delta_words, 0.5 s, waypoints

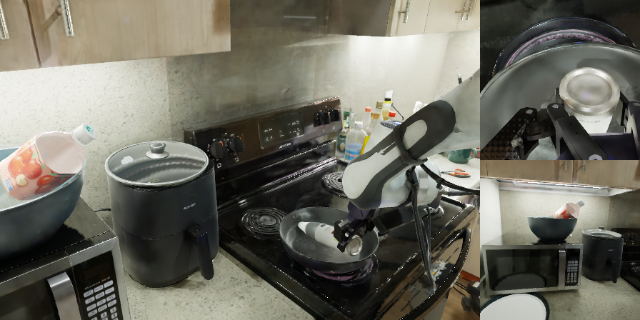R 277 539 738, -12 97 19, -86 0 -51, 49. Camera 619, 0 39 92, 100 0 0

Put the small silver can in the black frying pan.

R right 1 down 29 tipaway 0 close 41
